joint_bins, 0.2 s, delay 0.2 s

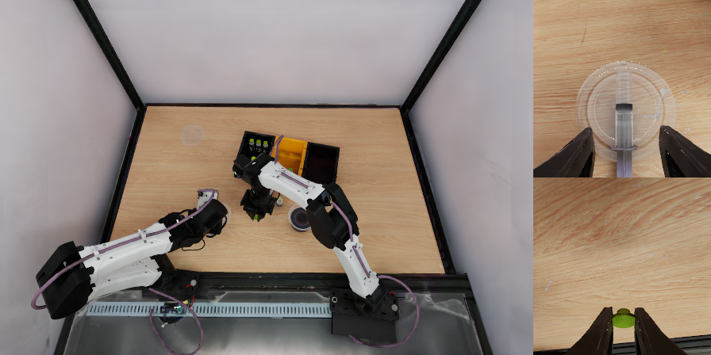R joints 52 131 108 -74 -15 61, 222 49 57, -27 8 -96, -19 -98 -3, 15. L joints -44 57 25 -29 -24 -39, 209 193 73, 61 -2 -79, -1 -100 1, 41. Camera -133 -22 968, 49 5 -87, 11 -99 0

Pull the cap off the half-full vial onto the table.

128 129 126 131 127 127 0 128 128 127 129 128 128 113
